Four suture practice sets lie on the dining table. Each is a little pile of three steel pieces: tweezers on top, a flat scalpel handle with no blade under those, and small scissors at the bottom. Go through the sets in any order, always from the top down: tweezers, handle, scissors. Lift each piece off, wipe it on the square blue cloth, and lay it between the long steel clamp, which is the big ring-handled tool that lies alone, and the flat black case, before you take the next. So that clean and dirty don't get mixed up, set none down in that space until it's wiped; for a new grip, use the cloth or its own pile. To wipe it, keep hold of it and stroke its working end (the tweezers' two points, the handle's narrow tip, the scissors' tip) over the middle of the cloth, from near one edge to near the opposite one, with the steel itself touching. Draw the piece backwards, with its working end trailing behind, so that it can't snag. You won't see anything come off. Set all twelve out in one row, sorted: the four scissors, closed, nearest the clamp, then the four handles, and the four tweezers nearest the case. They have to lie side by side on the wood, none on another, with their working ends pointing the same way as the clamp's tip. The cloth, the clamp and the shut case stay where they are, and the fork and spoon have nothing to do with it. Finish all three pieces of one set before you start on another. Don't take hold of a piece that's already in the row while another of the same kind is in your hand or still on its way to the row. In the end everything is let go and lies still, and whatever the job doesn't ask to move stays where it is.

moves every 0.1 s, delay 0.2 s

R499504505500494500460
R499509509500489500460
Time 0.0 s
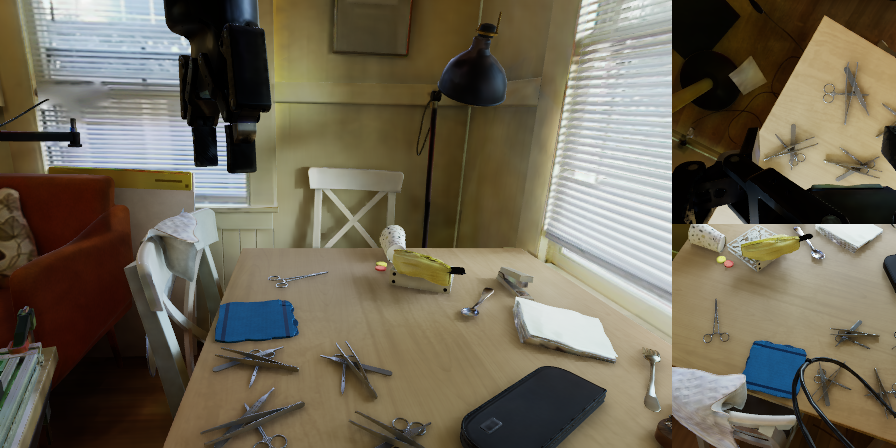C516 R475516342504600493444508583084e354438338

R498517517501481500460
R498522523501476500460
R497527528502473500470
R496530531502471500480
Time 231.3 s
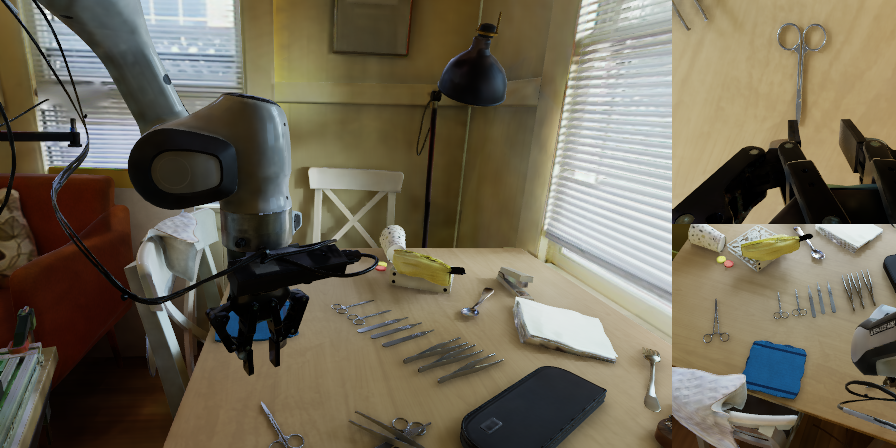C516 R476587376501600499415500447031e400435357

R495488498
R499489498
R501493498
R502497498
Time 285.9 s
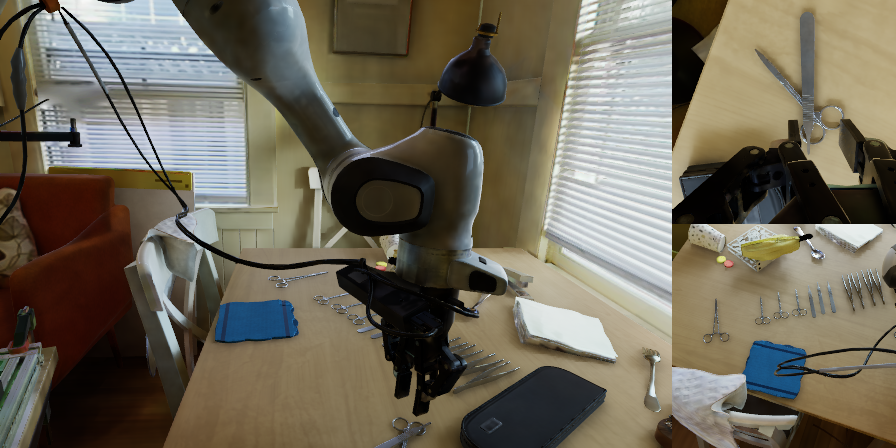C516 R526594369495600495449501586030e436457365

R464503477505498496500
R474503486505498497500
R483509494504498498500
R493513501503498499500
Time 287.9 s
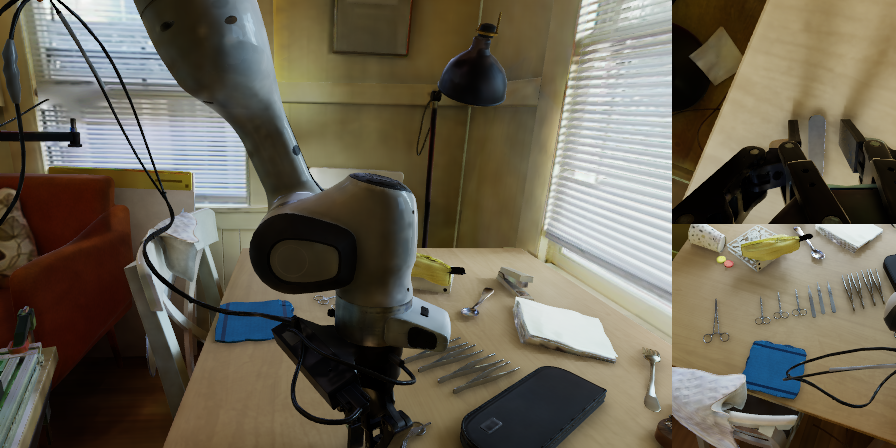C516 R512606359500600498448502585030e435455362

R508502503
R508502503
R508502503
R508502502
R506502501
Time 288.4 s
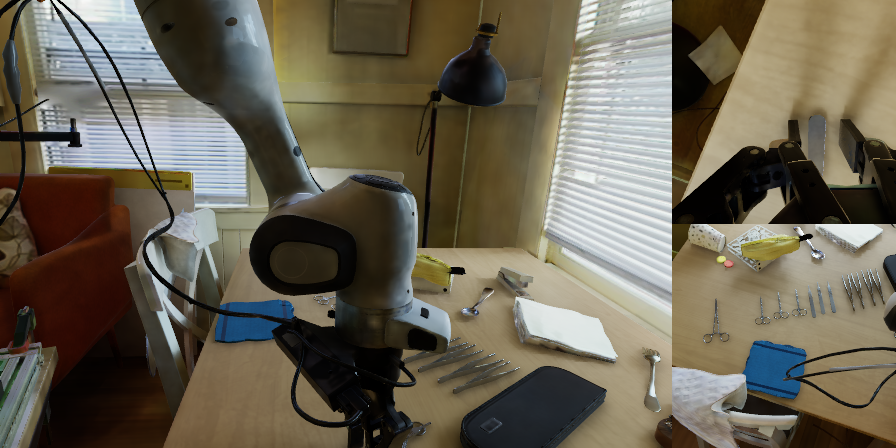C516 R512607359500600499448501585030e435455362

R503502500
R500502501
R498502501
R498502501
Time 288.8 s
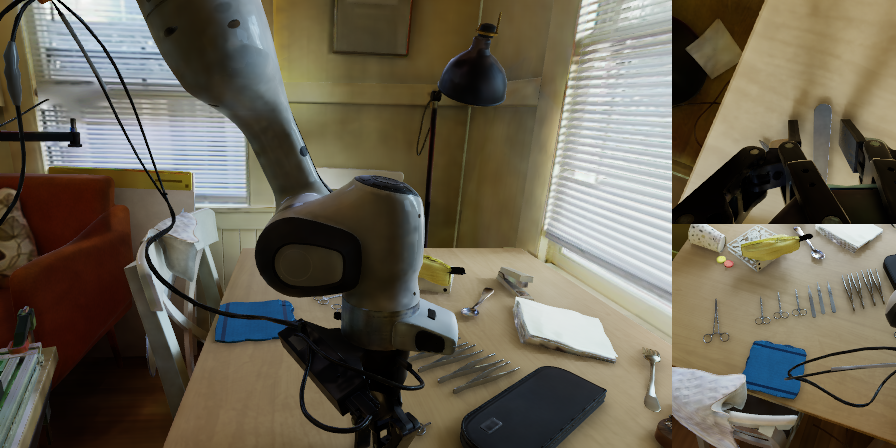C516 R514607359501600500447500585030e436456361

R498502500
R498502500500500501469
R498502500500500501469
R497502500500500501472
R496503498499500502483
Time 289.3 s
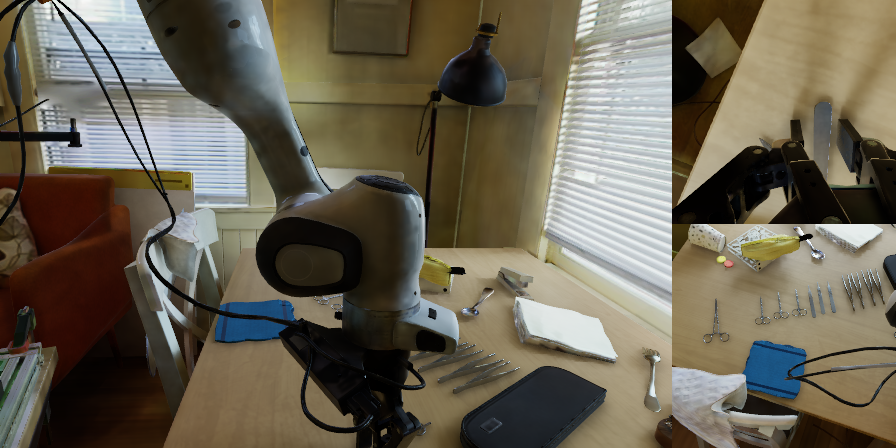C516 R514607360501600500447500585022e436456361

R496503499499500502488
R496503499499500502488
R496503499499500502488
R496503499
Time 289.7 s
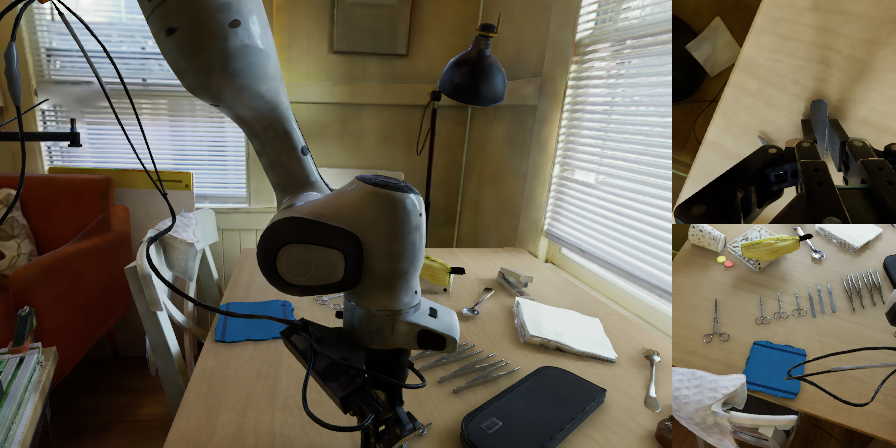C516 R515607360501600500447500585012e436456361

R496503499
R496503499
R496503499
R496495499
R496487499
R496475499
R496463499
R492451506498495502490
R487441513497489503490
R479446524496482504490
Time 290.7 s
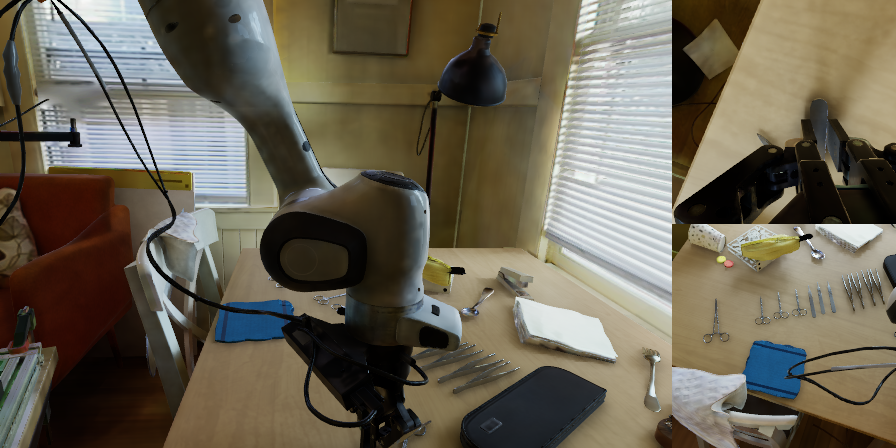C516 R515605360499600501447499585012e435455361

R473455532495478504490
R473468527495482503490
R469479528495482503490
R467484529494481503490
